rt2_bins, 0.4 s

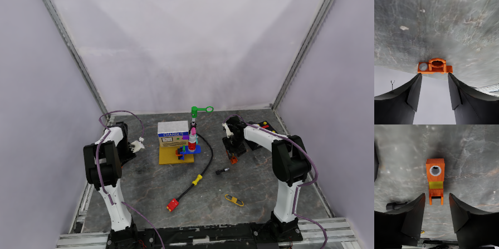R 373 -202 42, 20 3 -98, 21 -98 1, 45. L 361 428 44, -7 16 -99, -85 -53 -3, 51. Camera -123 67 893, 65 -2 -76, -5 -100 -2

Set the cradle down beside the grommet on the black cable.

0 129 129 120 128 128 128 120 127 129 120 127 131 127 103
